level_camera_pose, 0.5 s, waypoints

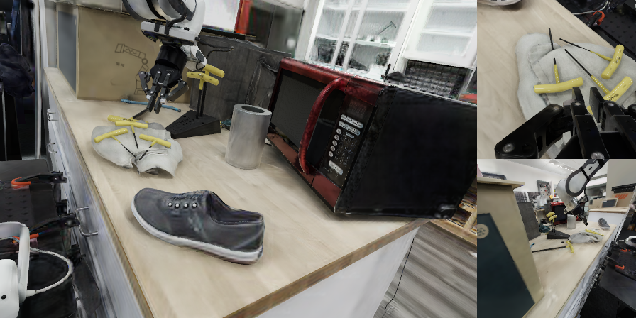R -182 187 707, -11 78 -61, -99 -2 15, 15. Camera 307, 7 38 92, 98 -18 0
R454547427489578439401498515015

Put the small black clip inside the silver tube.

R445555472496599489415502552039
